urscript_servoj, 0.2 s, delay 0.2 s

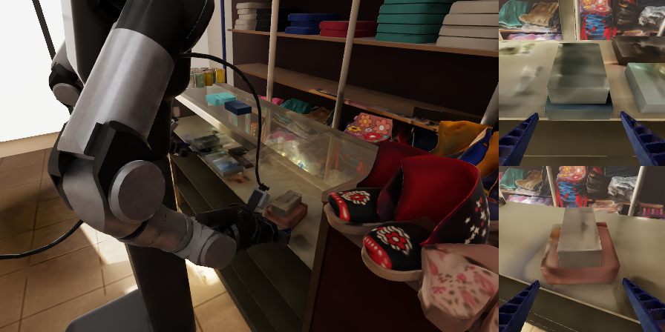R joints 26 -26 25 -85 -11 -25 -88, 247 -214 27, 90 28 -34, 30 -96 -1, 102. L joints 24 34 -18 -74 30 -34 87, 258 380 25, 94 -3 -35, -3 -100 0, 102. Camera -163 -675 553, 50 72 -49, 82 -57 0
servoj([0.4574, -0.4619, 0.4286, -1.4887, -0.1936, -0.4411, -1.5396]) # right
rq_move(2) # right
servoj([0.4240, 0.5975, -0.3168, -1.2887, 0.5276, -0.5891, 1.5197]) # left
rq_move(3) # left

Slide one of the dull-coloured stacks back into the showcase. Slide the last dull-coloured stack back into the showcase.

servoj([0.5064, -0.4856, 0.4259, -1.5353, -0.1954, -0.4483, -1.5423]) # right
rq_move(0) # right
servoj([0.4868, 0.6133, -0.3086, -1.3449, 0.5278, -0.5982, 1.5257]) # left
rq_move(0) # left
